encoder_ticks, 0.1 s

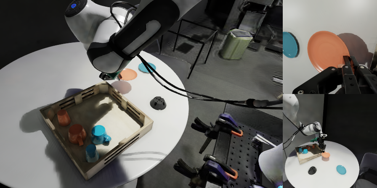R joints 21 41 -20 -96 -17 127 28, 655 -44 89, -8 -45 -89, 18 87 -45, 5. Camera 323 442 542, 30 -67 -68, -87 -48 10
2286,2515,1825,961,1859,3493,2372,5

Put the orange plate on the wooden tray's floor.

2320,2526,1827,998,1857,3438,2418,0
